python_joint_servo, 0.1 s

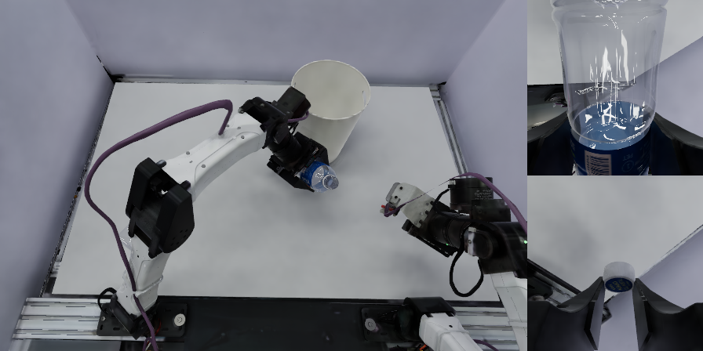R joints 3 50 54 -70 2 -57, 177 -333 177, 44 -2 -90, 77 -51 38, 28. L joints -40 125 115 -60 27 -87, 312 -97 151, -6 -53 -85, 68 -64 35, 56. Camera -27 29 799, 47 0 -88, 2 -100 1
right.servo_j([0.053, 0.869, 0.949, -1.215, 0.041, -0.990])
right.gripper.move(0.028)
left.servo_j([-0.707, 2.190, 2.006, -1.039, 0.466, -1.523])
left.gripper.move(0.056)

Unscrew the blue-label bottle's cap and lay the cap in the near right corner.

right.servo_j([-0.115, 0.949, 0.877, -1.176, -0.059, -1.146])
right.gripper.move(0.000)
left.gripper.move(0.015)
